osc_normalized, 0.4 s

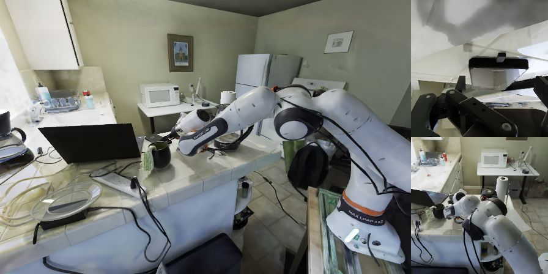R 895 41 351, 79 -10 -61, 12 99 -1, 88. Camera 269 674 771, 46 -79 -42, -86 -51 1

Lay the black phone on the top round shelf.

[0.050, -0.005, -0.079, -0.002, -0.001, -0.004, -0.99]
